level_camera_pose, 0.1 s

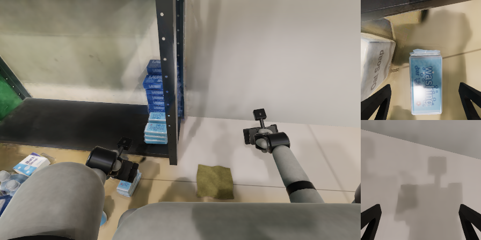R 350 632 518, 14 68 72, 97 -22 2, 89. L -212 637 329, 9 94 33, 96 0 -27, 81. Base. Camera 662, 0 73 69, 100 0 0
R587658379514568572597478502089 L447659332509594533596500473081 B500500500

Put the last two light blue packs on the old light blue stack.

R587658379514567573597478502089 L447661331509594533596500473082
